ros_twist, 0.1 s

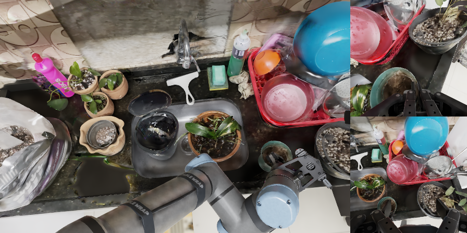R 373 -373 414, 45 -3 -89, 0 -100 3, 87. L 320 -287 157, 45 -42 -79, -79 -60 -13, 7. Camera 154 6 895, 41 7 -91, 3 -100 -7

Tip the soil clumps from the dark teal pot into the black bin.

right_twist: {linear: {x: 0.000, y: 0.000, z: 0.000}, angular: {x: 0.00, y: 0.00, z: 0.00}}
right_gripper: {position: 0.087}
left_twist: {linear: {x: 0.034, y: 0.033, z: -0.014}, angular: {x: 0.17, y: -0.06, z: -0.06}}
left_gripper: {position: 0.000}
